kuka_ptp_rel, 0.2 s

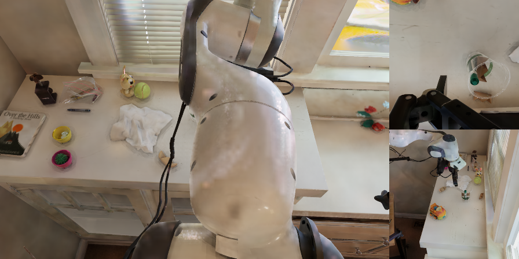R joints -1 15 -27 -86 18 106 -14, 629 -227 221, 17 12 -98, 26 95 16, 88. Camera 147 5 775, 55 -18 -82, -30 -95 0

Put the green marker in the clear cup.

PTP_REL {A1 -0.22, A2 0.28, A3 0.07, A4 0.38, A5 0.32, A6 -0.18, A7 -0.31}
GRIP(88.2)
